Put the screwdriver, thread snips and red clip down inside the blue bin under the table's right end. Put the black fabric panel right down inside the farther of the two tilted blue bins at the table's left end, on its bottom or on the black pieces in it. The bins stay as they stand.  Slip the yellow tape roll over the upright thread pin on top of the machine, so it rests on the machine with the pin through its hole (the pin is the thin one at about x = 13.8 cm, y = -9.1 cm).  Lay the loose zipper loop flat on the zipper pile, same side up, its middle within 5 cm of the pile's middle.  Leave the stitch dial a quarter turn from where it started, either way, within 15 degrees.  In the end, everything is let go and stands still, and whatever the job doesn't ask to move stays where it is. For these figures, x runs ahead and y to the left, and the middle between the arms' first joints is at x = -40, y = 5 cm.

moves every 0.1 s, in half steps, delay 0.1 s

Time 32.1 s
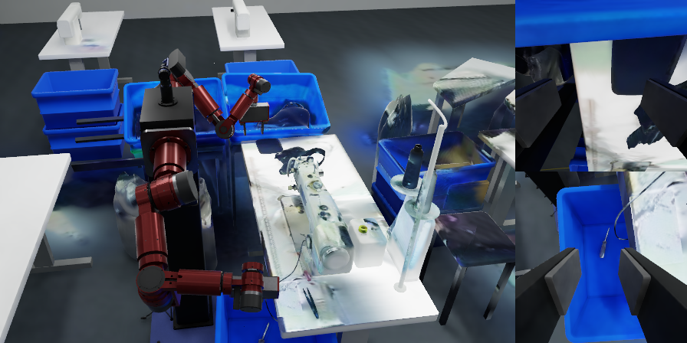C534 R497787493502591542600500496036e430730457 L496783750500600498599500515078e464756714

hold
R504502497498500498500e500504500
R517512490497500496500e509518505
R533526482495498495500e525540511
R549536478493494493500e542554520
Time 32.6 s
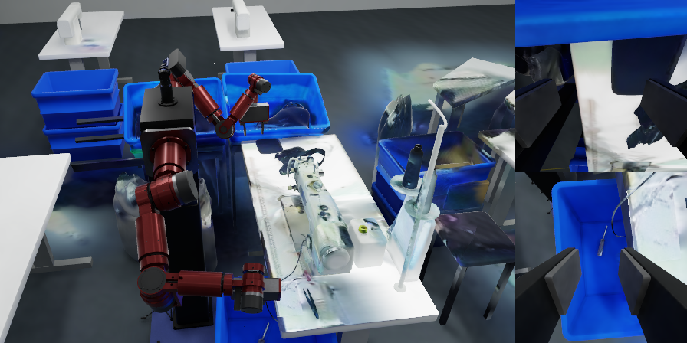C534 R500790490503592540600498497036e432733458 L496783750500600498599500515078e464756714

R565538482491492491500e559562528
R576538490489492492500e576564538
R587534501488490496500e593556547
R593524512488486498500e606542554
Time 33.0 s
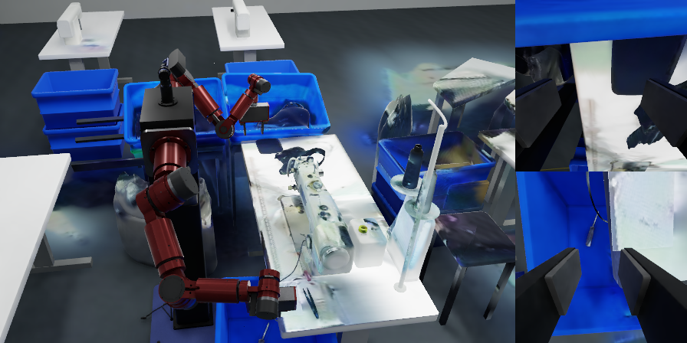C534 R513799485505595531600494503036e445745465 L496783750500600498599500515078e464756714

R596508521486484498500e609528559
R593494529486484498500e609512563
R586482534486484500500e603496562
R574472534486484502500e591482559
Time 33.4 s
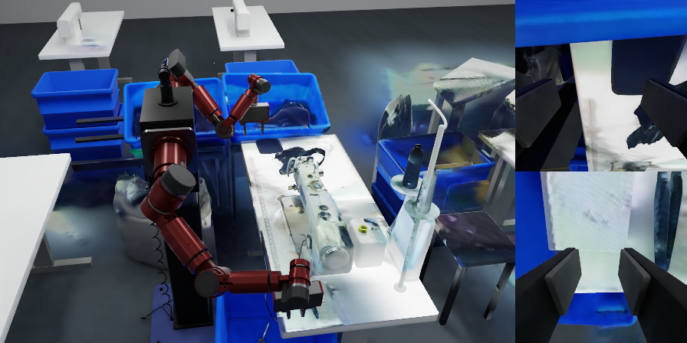C534 R532801488501598520599496515036e467750477 L496783750500600498599500515078e464756714

R561466528488486500500e574476550
R545468522492490501500e553478539
R526480516494494501500e533484525
R511492508e511494510
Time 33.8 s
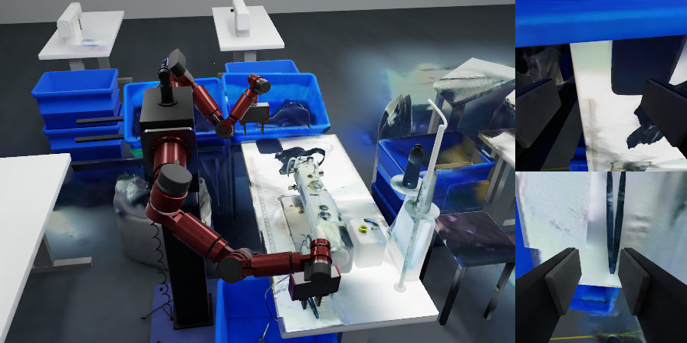C534 R543795493498599511597500524036e482746486 L496783750500600498599500515078e464756714

hold
hold
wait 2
R504510503
R506520503
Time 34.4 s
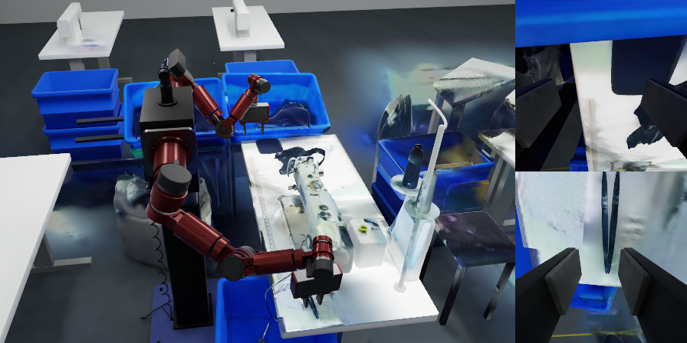C534 R544795494498599510597500524036e483746488 L496783750500600498599500515078e464756714

R506524503
R506526503
R506526503
R506524503
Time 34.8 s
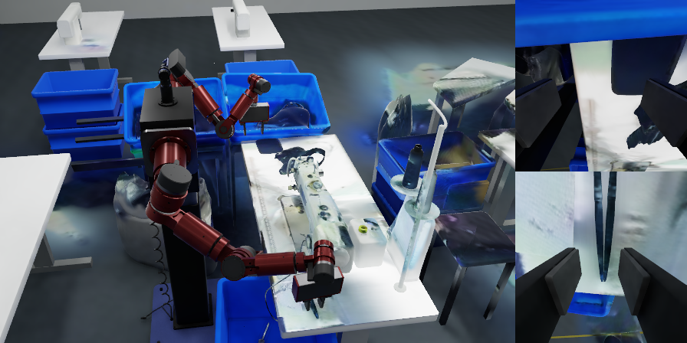C534 R546800494498599510597500524036e483747489 L496783750500600498599500515078e464756714

R506524503
R506526503
R502514502502500500465
R498502502502500500465
